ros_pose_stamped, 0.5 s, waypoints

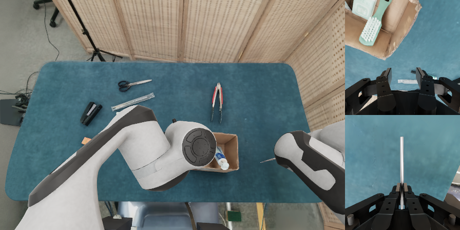R 375 -447 140, 1 1 -100, -95 -32 -1, 4. L 417 -16 219, 34 19 -92, -47 88 1, 43. Camera 229 -33 852, 37 2 -93, 6 -100 0
right_pose: {position: {x: 0.3752, y: -0.4466, z: 0.1402}, orientation: {x: -0.812, y: 0.583, z: -0.001, w: 0.008}}
right_gripper: {position: 0.0042}
left_pose: {position: {x: 0.4169, y: -0.0162, z: 0.2185}, orientation: {x: -0.235, y: 0.951, z: 0.052, w: 0.193}}
left_gripper: {position: 0.0429}

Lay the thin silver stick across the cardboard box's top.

right_pose: {position: {x: 0.3675, y: -0.3225, z: 0.2072}, orientation: {x: -0.946, y: 0.324, z: 0.002, w: 0.003}}
right_gripper: {position: 0.0003}
left_pose: {position: {x: 0.5088, y: 0.0750, z: 0.1823}, orientation: {x: -0.535, y: 0.838, z: 0.057, w: 0.089}}
left_gripper: {position: 0.0433}
